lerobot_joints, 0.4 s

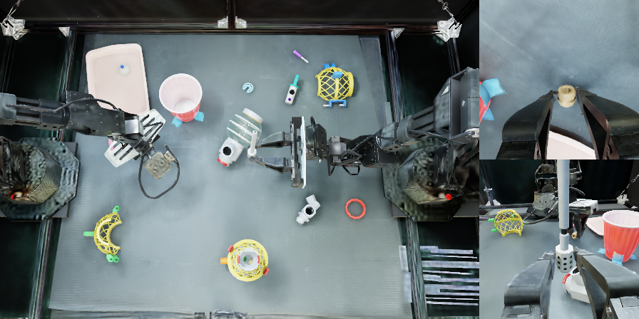R joints -9 11 63 -8 -75 2, 31 -51 139, 1 100 0, 100 -1 0, 18. L joints 13 -2 48 9 39 52, 87 209 23, 10 -7 -99, -69 72 -12, 17. Camera -207 -15 934, 27 -1 -96, 0 -100 1
{"right_j1.pos": -9.2, "right_j2.pos": 10.7, "right_j3.pos": 62.7, "right_j4.pos": -7.6, "right_j5.pos": -74.5, "right_j6.pos": 1.5, "right_grip.pos": 30, "left_j1.pos": 12.7, "left_j2.pos": -2.1, "left_j3.pos": 47.9, "left_j4.pos": 8.9, "left_j5.pos": 39.0, "left_j6.pos": 51.8, "left_grip.pos": 29}

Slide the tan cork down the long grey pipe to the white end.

{"right_j1.pos": -9.2, "right_j2.pos": 10.7, "right_j3.pos": 62.7, "right_j4.pos": -7.6, "right_j5.pos": -74.5, "right_j6.pos": 1.5, "right_grip.pos": 0, "left_j1.pos": 12.5, "left_j2.pos": -7.5, "left_j3.pos": 44.7, "left_j4.pos": 7.6, "left_j5.pos": 46.2, "left_j6.pos": 53.6, "left_grip.pos": 22}
